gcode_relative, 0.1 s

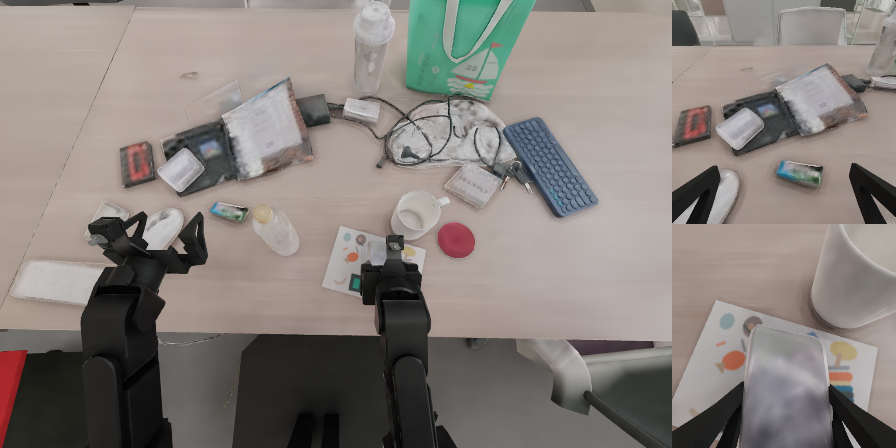R 383 -158 66, 59 1 -81, 2 -100 1, 59. L 444 234 180, 94 0 -35, 0 -100 1, 99. Camera 304 -64 625, 29 1 -96, 1 -100 -1

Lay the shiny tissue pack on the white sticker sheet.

T1 G91 G1 X0.7 Y-0.1 Z-7.8 A0.0 B0.2 C-0.2 S52.4
T2 G91 G1 X0.0 Y0.0 Z0.0 A0.0 B0.0 C0.0 S99.0
